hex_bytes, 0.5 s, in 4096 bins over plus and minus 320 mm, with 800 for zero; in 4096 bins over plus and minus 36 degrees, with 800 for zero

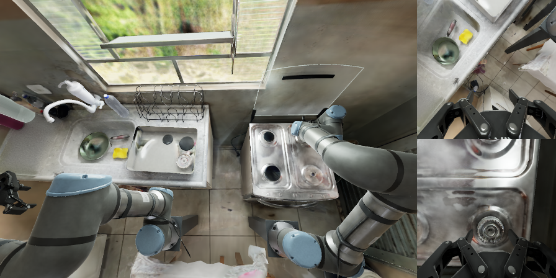R 558 1046 414, 0 100 0, 4 0 100, 87. L -829 700 31, 0 100 -1, 62 0 -79, 88. Camera 1083, -8 93 37, 100 8 0

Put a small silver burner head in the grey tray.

7FE80080E80080080074E800800800800800800000
